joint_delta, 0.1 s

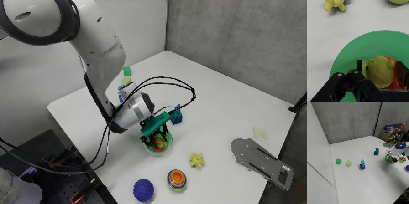R joints 6 43 -16 -121 -72 162 -12, 538 -141 61, 14 -49 -86, -96 16 -24, 56. Camera 195 -399 750, 53 49 -69, 69 -72 2

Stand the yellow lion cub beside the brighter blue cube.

R500500500500500500500496
